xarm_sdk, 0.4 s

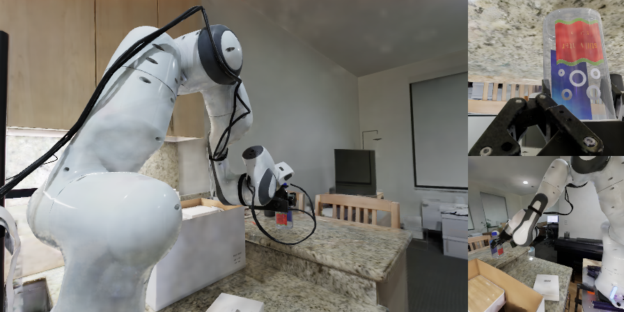R 699 156 259, 74 17 -65, -22 97 0, 58. Camera -90 -342 455, 72 70 2, 70 -72 -3
arm.set_servo_cartesian([699.5, 156.2, 258.6, -179.9, 49.8, -167.0])
arm.set_gripper_position(555)

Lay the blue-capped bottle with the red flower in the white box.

arm.set_servo_cartesian([705.3, 183.0, 287.5, -179.6, 40.9, -165.7])
arm.set_gripper_position(170)
